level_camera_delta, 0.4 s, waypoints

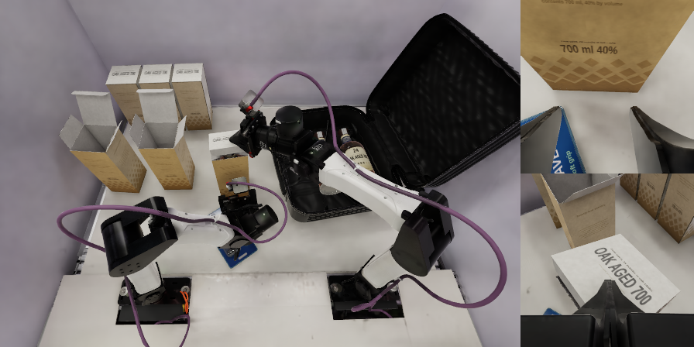R -67 550 447, -87 20 45, 46 2 89, 0. L -67 793 377, -21 36 91, 97 -1 24, 62. Camera 852, 1 85 52, 100 -1 0

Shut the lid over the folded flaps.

R504552490500502496500 L496500498501500502501
